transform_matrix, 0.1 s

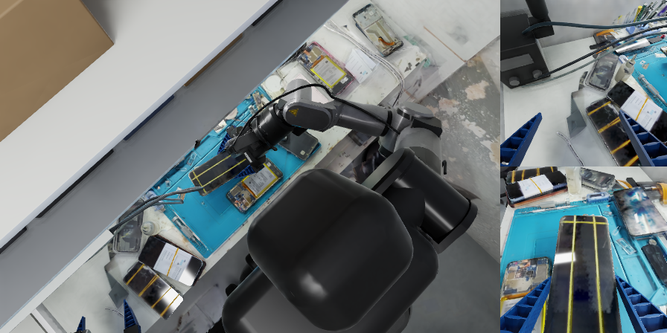R 309 -55 43, 12 76 -64, 99 -16 -1, 82. L 235 414 155, 74 -31 -60, -38 -93 2, 101. Camera 152 15 1051, 11 -10 -99, -69 -72 0
right matrix: 0.106 0.987 0.119 0.309 0.634 -0.159 0.757 -0.055 0.766 -0.005 -0.643 0.043; gripper: 0.082
left matrix: 0.558 -0.376 0.740 0.235 -0.213 -0.926 -0.310 0.414 0.802 0.016 -0.597 0.155; gripper: 0.101

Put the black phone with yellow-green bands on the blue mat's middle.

right matrix: 0.013 1.000 0.026 0.304 0.687 -0.028 0.726 -0.045 0.726 0.008 -0.687 0.035; gripper: 0.068
